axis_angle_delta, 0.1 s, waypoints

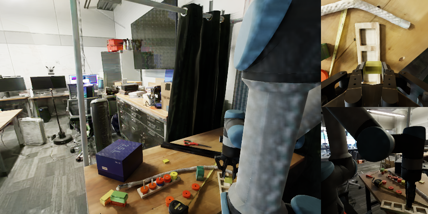R 286 -222 65, 0 1 -100, -88 -48 -1, 29. Camera 54 429 552, 70 -67 -25, -70 -71 -2

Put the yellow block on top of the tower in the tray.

position: 1.3 -0.2 -0.1; rotation: -0.39 0.04 0.92 1.8; gripper: 0.0
